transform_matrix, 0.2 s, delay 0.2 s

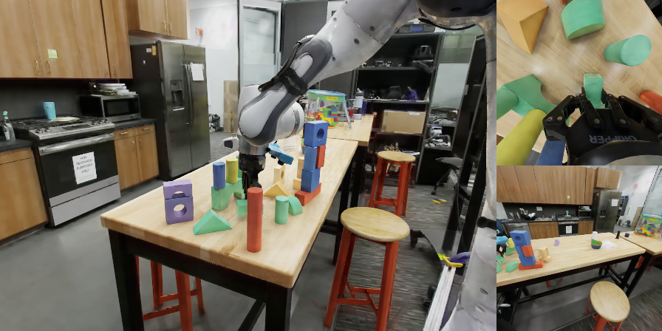R 562 -11 39, 3 0 -100, -80 60 -3, 37. Camera 88 582 399, 60 -74 -30, -77 -63 1
matrix: -0.603 -0.797 0.033 0.562 -0.797 0.604 -0.003 -0.011 -0.017 -0.029 -0.999 0.039; gripper: 0.037

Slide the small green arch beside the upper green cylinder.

matrix: -0.603 -0.797 0.004 0.557 -0.797 0.603 -0.001 -0.010 -0.002 -0.004 -1.000 0.029; gripper: 0.000
